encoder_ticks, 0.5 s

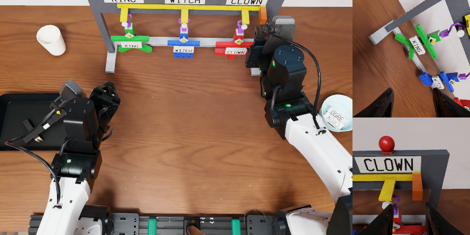R joints 16 83 52 20 13 4, 460 -168 276, 98 3 -19, 3 -100 -2, 30. L joints -5 53 31 -5 0 -61, 328 225 205, 90 -7 -44, 34 -52 78, 40. Camera 10 43 892, 34 1 -94, 1 -100 0
2230,2991,2644,2270,2193,2094,30,1990,2654,2402,1995,2051,1354,40

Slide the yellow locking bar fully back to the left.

2238,2920,2584,2245,2218,2098,31,1990,2654,2402,1995,2051,1354,40
